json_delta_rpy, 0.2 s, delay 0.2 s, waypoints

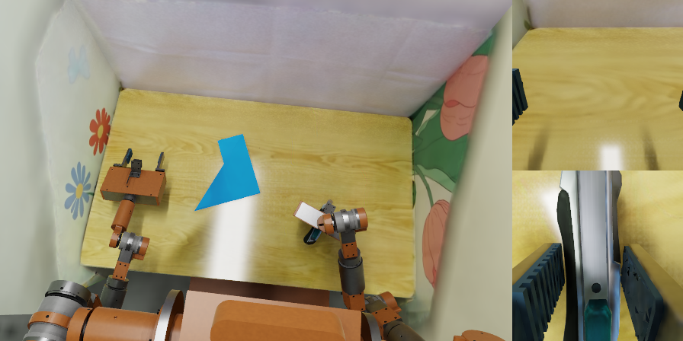R 325 -144 56, 22 -9 -97, -39 -92 0, 32. L 458 392 80, 92 0 -39, 0 -100 0, 88. Camera 72 36 1247, 31 2 -95, 11 -99 2

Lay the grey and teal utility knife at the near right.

{"right": {"position": {"x": 42.7, "y": -44.5, "z": 0.0}, "rotation": {"roll": 1.0, "pitch": 0.0, "yaw": 8.3}, "grip": 0.24}, "left": {"position": {"x": -2.0, "y": 1.8, "z": -0.6}, "rotation": {"roll": 0.0, "pitch": 0.0, "yaw": 0.1}}}
